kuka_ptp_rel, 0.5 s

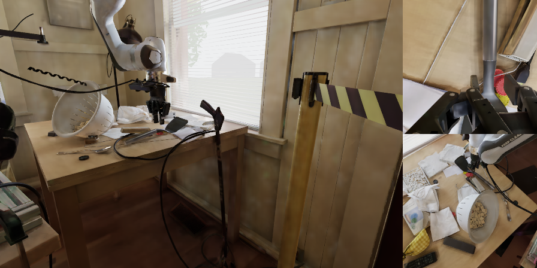R joints -20 37 20 -109 -20 142 16, 628 -1 68, 0 0 -100, 5 100 0, 39. Camera -25 -707 283, 78 56 -28, 58 -81 0

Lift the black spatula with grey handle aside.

PTP_REL {A1 1.30, A2 3.42, A3 -1.60, A4 0.63, A5 -1.27, A6 2.90, A7 0.20}
GRIP(38.3)
